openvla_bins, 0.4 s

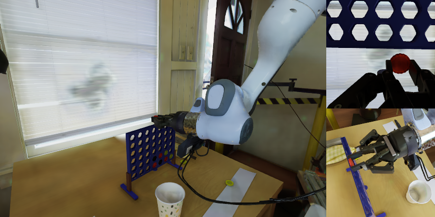R -24 40 671, -69 -5 72, -71 19 -67, 31. Camera 479, 1 -97 -25

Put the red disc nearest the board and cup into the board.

128 128 128 127 128 128 0
